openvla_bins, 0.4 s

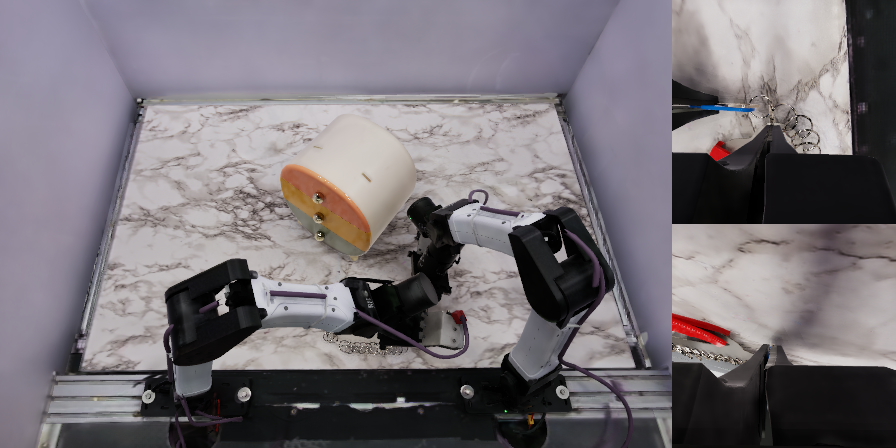R 164 177 992, -26 68 68, 96 24 13, 3. L 140 222 946, 57 39 72, -14 91 -38, 2. Camera 965, 0 -49 -87

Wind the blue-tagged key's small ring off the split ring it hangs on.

127 128 128 129 125 130 0 128 128 128 127 131 126 0
